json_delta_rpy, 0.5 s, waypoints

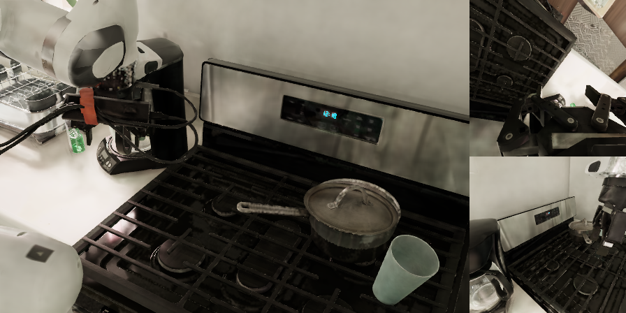R 364 117 279, 11 24 -96, -52 84 16, 87. Camera -208 -478 778, 72 41 -55, 49 -87 0

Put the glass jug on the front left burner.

{"arm": {"position": {"x": 131.9, "y": 38.4, "z": -36.7}, "rotation": {"roll": 14.7, "pitch": -22.6, "yaw": 22.2}, "grip": 0.45}}
